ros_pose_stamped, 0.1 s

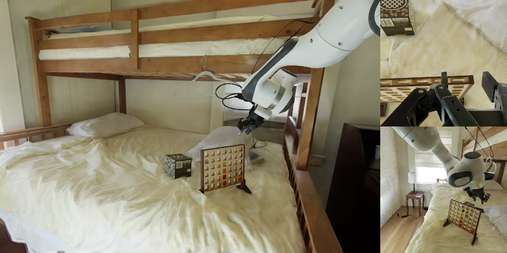R 651 -230 387, 56 -14 -81, -26 -96 -2, 48. Camera 164 592 594, 71 -67 -20, -68 -73 4
pose: {position: {x: 0.6507, y: -0.2301, z: 0.3872}, orientation: {x: 0.944, y: -0.129, z: 0.303, w: 0.032}}
gripper: {position: 0.0480}

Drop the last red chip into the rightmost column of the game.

finished: true
